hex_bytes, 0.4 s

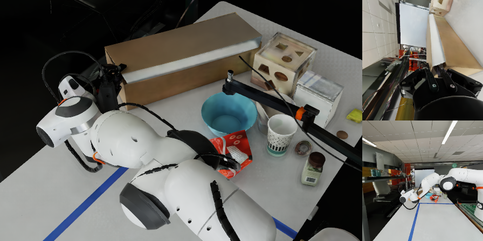R -181 982 1053, 52 9 85, 7 99 -15, 22. Camera 1132, 0 76 65, 100 0 0

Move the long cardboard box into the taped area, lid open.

7F77FB7F8800800800BF9
